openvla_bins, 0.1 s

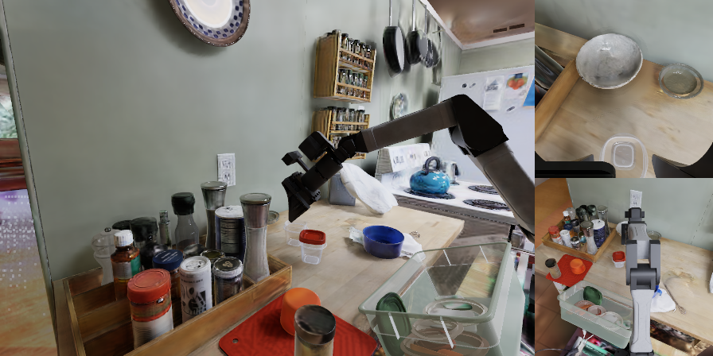R 87 108 716, -64 65 42, 41 -18 89, 74. Camera 336, 1 -98 -19

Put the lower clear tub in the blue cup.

128 129 128 128 128 127 253
